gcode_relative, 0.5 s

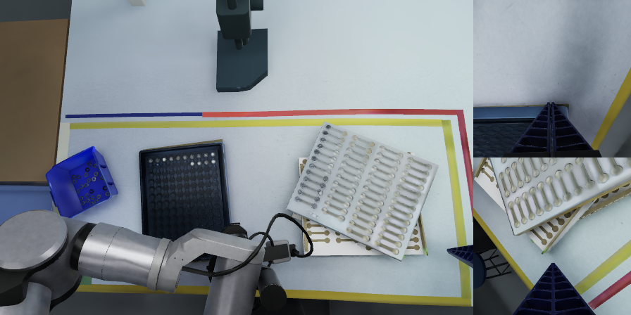R 202 -372 81, 3 46 -89, 68 -66 -32, 0. L 186 71 12, 0 5 -100, -99 -11 0, 5. Camera 305 1 717, 14 10 -99, 1 -100 -10

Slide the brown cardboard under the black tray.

T2 G91 G1 X-3.1 Y10.5 Z-0.1 A0.1 B0.1 C-1.9 S4.0
